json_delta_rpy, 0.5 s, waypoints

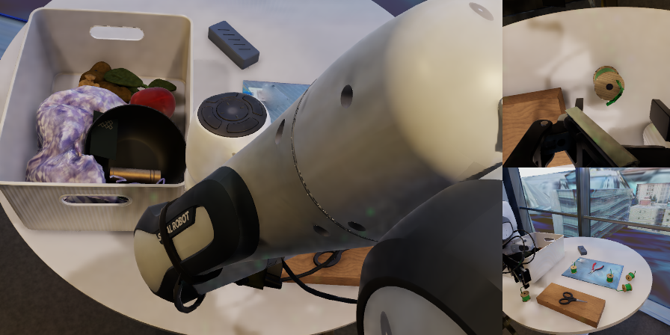R 315 168 94, 1 0 -100, 16 99 1, 65. Camera -26 190 847, 56 -9 -83, 3 -99 13

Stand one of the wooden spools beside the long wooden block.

{"arm": {"position": {"x": 0.3, "y": -0.2, "z": -66.0}, "rotation": {"roll": 0.0, "pitch": 0.3, "yaw": 0.1}}}
